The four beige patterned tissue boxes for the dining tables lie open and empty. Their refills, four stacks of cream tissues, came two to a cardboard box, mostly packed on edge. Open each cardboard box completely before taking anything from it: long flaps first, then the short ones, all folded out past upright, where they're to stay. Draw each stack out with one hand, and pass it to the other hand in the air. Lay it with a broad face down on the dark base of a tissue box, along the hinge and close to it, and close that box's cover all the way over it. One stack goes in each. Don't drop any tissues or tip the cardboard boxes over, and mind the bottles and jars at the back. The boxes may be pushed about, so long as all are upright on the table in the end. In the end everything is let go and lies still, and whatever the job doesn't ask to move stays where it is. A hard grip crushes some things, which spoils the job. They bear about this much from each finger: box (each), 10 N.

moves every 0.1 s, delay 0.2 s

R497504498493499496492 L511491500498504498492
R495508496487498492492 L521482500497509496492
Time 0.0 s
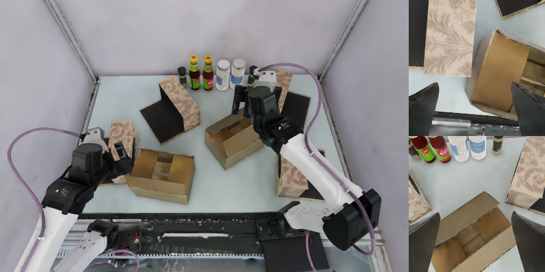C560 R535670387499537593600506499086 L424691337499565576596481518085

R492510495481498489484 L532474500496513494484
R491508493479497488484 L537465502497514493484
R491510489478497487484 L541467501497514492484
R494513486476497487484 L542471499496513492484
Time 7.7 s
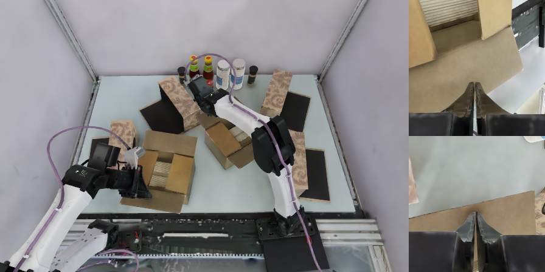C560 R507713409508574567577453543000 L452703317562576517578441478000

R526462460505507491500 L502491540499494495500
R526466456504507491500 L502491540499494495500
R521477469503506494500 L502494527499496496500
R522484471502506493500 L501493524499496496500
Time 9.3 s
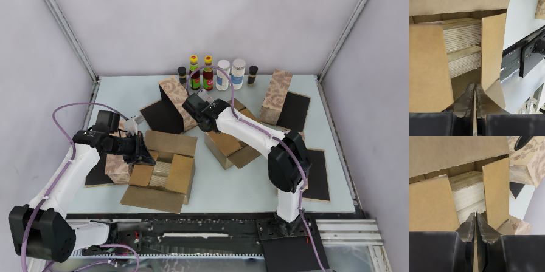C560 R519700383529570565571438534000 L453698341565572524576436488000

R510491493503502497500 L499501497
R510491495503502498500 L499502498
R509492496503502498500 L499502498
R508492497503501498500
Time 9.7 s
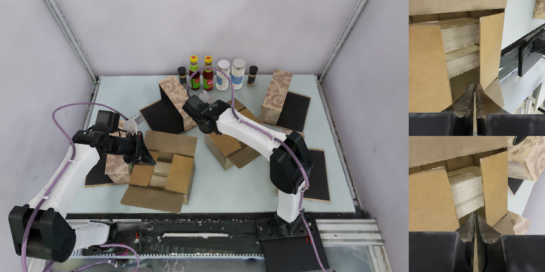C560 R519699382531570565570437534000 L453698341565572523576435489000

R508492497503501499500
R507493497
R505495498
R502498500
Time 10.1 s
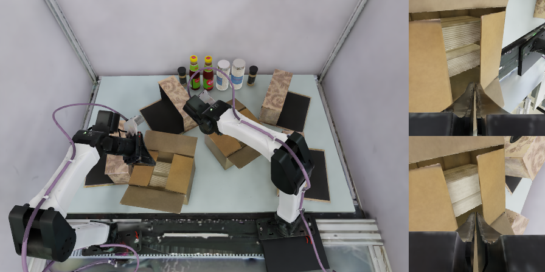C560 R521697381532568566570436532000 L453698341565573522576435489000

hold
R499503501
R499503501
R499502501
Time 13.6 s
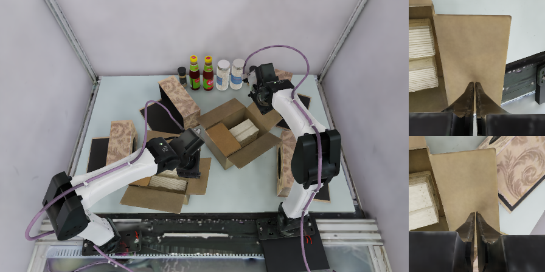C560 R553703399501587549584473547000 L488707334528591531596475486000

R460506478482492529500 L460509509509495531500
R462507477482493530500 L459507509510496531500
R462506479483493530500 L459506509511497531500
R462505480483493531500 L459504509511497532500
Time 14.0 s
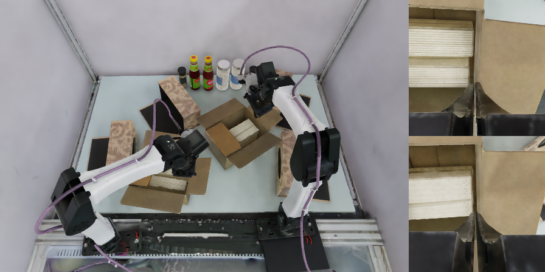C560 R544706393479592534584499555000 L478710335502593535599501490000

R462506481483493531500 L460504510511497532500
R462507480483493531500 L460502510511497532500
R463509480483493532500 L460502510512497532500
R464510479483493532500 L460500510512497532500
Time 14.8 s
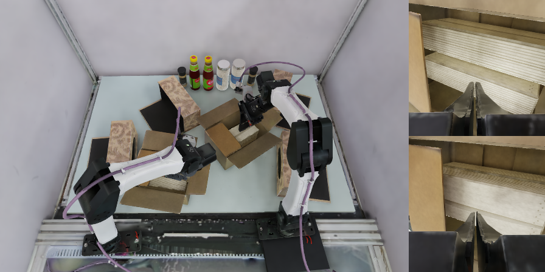C560 R528715383439579503568551553000 L459717339455578543585552497000

R467476485497498515500 L461478507507501512500
R470464485499498512500 L465465507507501508500
R469455484500498510500 L467454510507501505500
R469448483501498510500 L464452508506502507500
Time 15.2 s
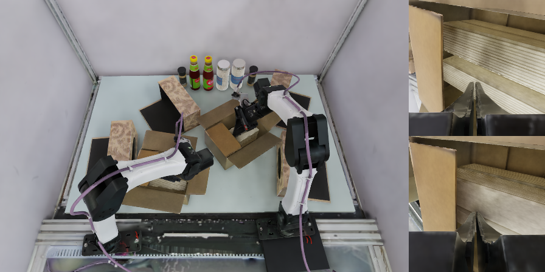C560 R522716379432573497562560550000 L452716340447572545580560499000

R467447481500499509500 L460457508504502508500
R463450478499499509500 L456461508504502508500
R460459476498505505500 L453469509504503508500
R460467475497511502500 L450476508503503508500
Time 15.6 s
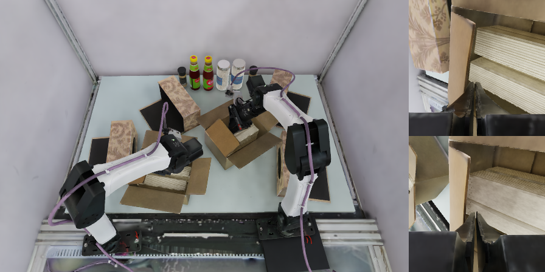C560 R514707375430572498561561551000 L444706342448572546581559501000

R462481476498517498500 L450490507503503509500
R464493478497521496500 L453499509503503509500
R477493491497525494540 L468489508504503508500
R489488503497527493540 L481473509504503507500
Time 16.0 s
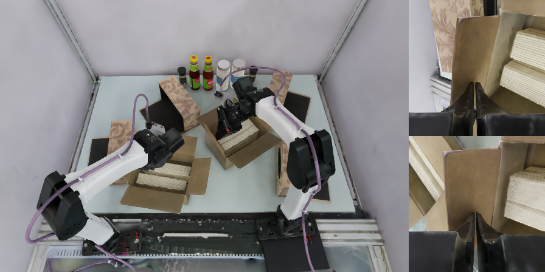C560 R503702365434575503568559544000 L430703342446572545580560500000

R501482512498529493540 L492458508506503506500
R507479513498529493517 L494449507506502505500
R509476511499528492513 L491460502505501506500
R508474508499526492506 L488473499503500507500
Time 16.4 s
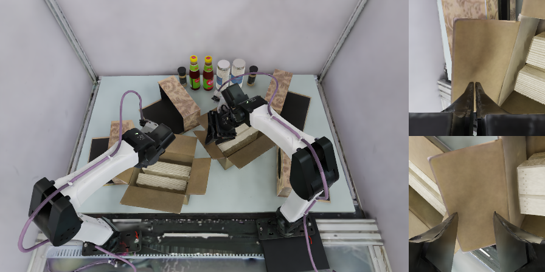C560 R502703365446583516584550522049 L428696345448571547580559499000

R510477505498526491500 L487485497502500508500
R513480503498526491500 L489488498502499507500
R515485502497526490500 L490488500504499506500
R516487502497526490500 L491488501504499506500
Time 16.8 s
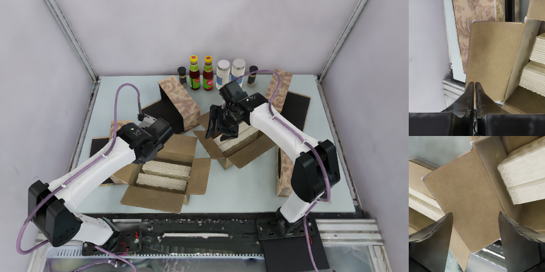C560 R505700368461588526591541499054 L428693345448571547580560498000

R516489502497526490500 L493489502504499505500
R516492502497527490500 L495490502504500503500
R517497501496527489500 L497493502503500502500
R517501500495527488500 L498497501
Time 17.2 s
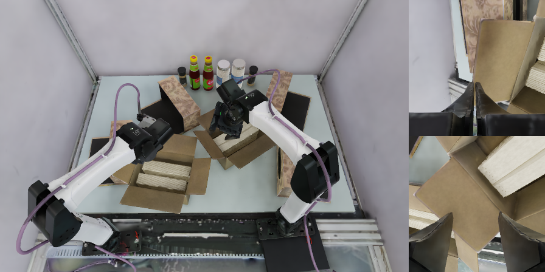C560 R509698369478592532592530476054 L426690345444568548577564499000

R517503501494527488500
R517504500494527488500
R518503500495527488500 L501501500
R519503499495527487500 L502502500
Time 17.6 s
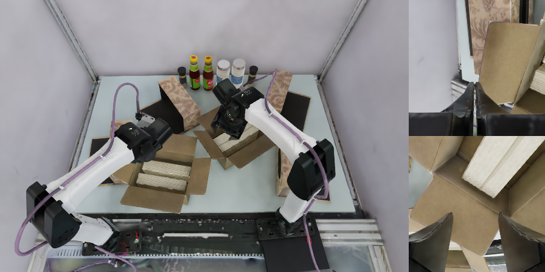C560 R514699370497595532586518452054 L425689345443566549576565500000

R514501497496520490500 L501501500
R514501497496518490500 L501501500
R514500496496517491500 L501501500
R513499497496517491500 L501501500
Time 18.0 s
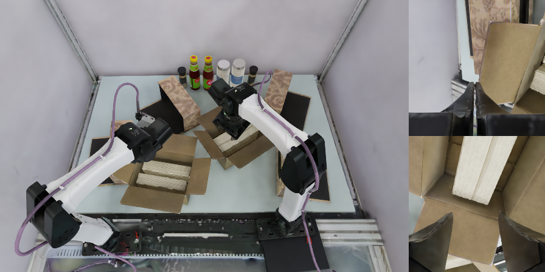C560 R517700371513595528575509435054 L425689345443566549576565500000

R513500497496517491500
R514499496495517490500
R515499496495517490500
R513498495496513492500
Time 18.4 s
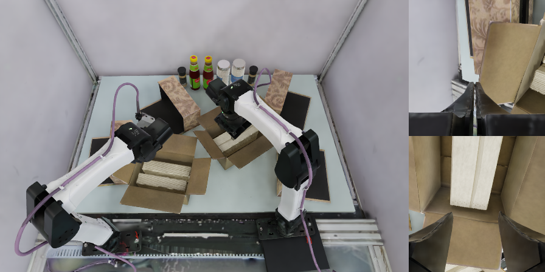C560 R520700372524594524564503423054 L425689345443566549576565500000

R511499494496509494500
R509498493497505496500
R506497495497503497500
R505498496497502497500
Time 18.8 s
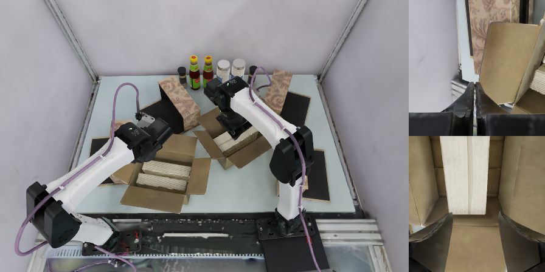C560 R522700372530593520556499417054 L425689345443566549576565500000

R504498496497501497500
R504499497498500498500
R503500497
R502500498
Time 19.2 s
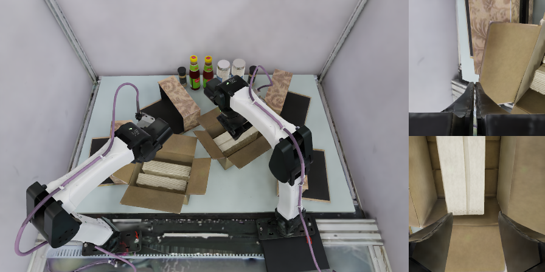C560 R522700371532593518555497416054 L425689345443566549576565500000

hold
hold
hold
hold
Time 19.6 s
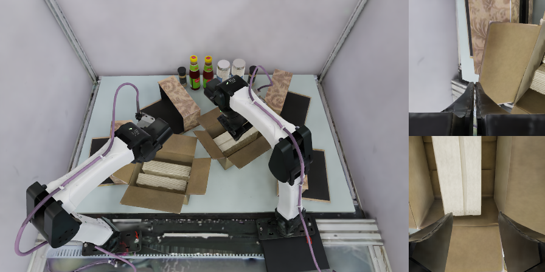C560 R523700371533593517555496416054 L425689345444566549576565500000

R499505506500499500531
R497510513501499501531
R495514519502498501522
R493518525502498502500
R495522521502498502500
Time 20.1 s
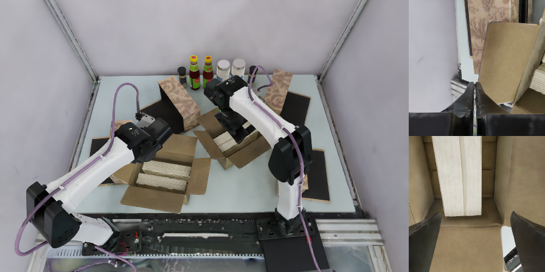C560 R522701372533593517555496417085 L425689345444566549576565500000

R497524516502498502500
R498526510502499502500
R499529507
R498528507502499502500
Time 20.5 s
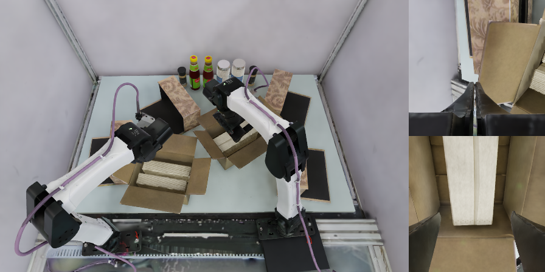C560 R521708376532593518556496417085 L425689345444566549576565500000

R498527508503499502500
R498519507503499502500
R498511507503499502500
R498504507503499502500
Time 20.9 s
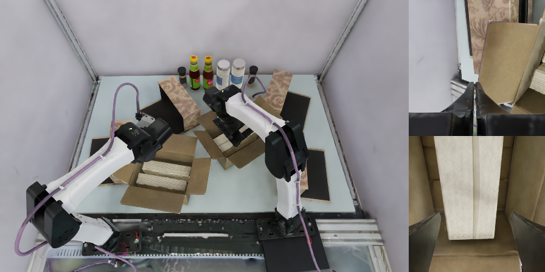C560 R522716375533593517556496417085 L425689345444566549576565500000

R499502506
R500502503
R501502503
R501506502
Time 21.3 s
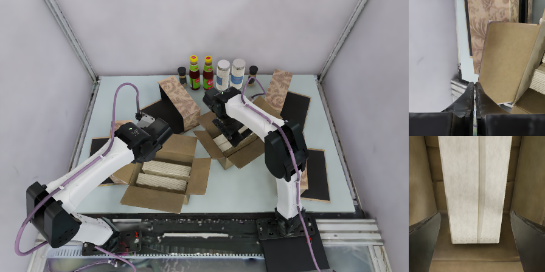C560 R521717377531593519557498418085 L425689345444566549576565500000

R501508503
R501512503
R500513503
R500516503
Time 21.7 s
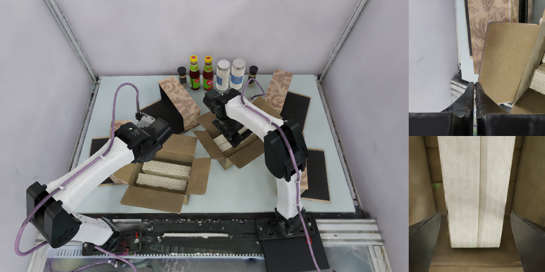C560 R521719377531593520557498418085 L425689345444566549576565500000

R499518502
R499519502
R500521502
R500516502
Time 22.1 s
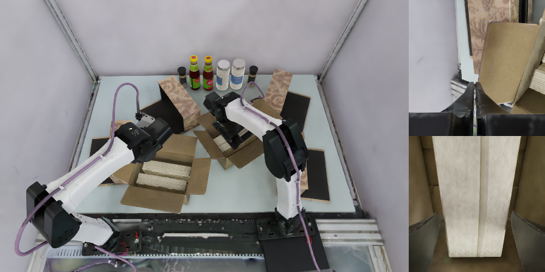C560 R521723377531593520557499418085 L425689345444566549576565500000

R500511502
R499506502500501500492
R500505501499501500492
R501505500499501500484
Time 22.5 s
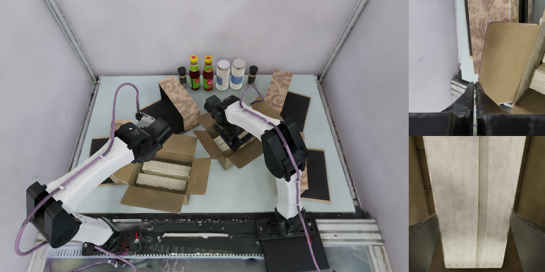C560 R521726377531593520557499418083 L425689345444566549576565500000

R501505500499501500486
R501503500499501500489
R500503499499500500493
R501502499499500500493
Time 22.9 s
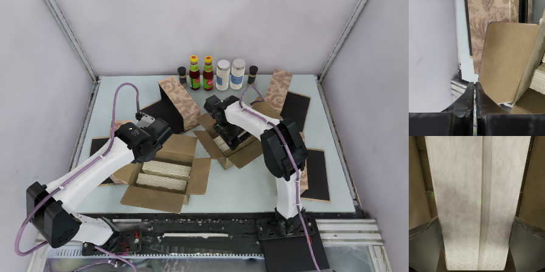C560 R521727377531593521557499418071 L425689345444566549576565500000

R500502499499500500493
R500497499
R500492499
R499480500
R499468500
R499456500
R498446500
R498444499
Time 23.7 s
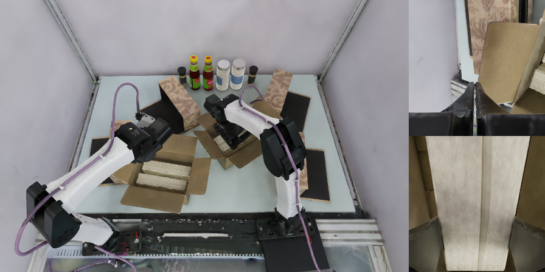C560 R521724377532593519557497418071 L425689345444566549576565500000

R500446496
R501459494
R502471493
R502481493
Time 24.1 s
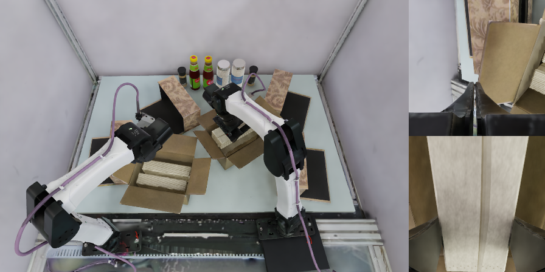C560 R520712379531593520557499418071 L425689345444566549576565500000

R500483495
R499483498
R498483499502500502490
R498484500503500502490
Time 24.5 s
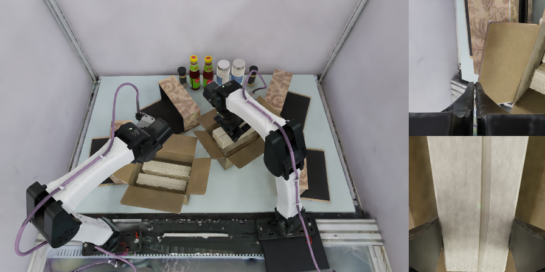C560 R521711377533593518557496418071 L425689345444566549576565500000

R497487500503500502504
R498491499
R498492499502500502490
R498492499
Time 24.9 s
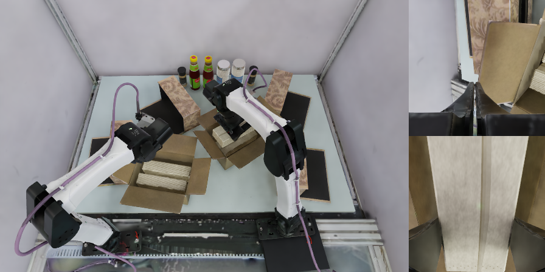C560 R521709377532593518557496418071 L425689345444566549576565500000

R498493500502500502504
R498496500
R498500500500500500490
R498502501
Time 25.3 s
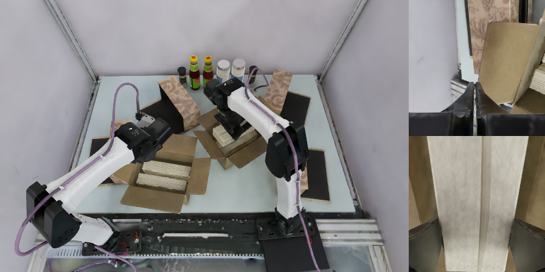C560 R521707377531593520557499418071 L425689345444566549576565500000

R499502501500500500504
R500503501
R500505500499500500490
R500505500
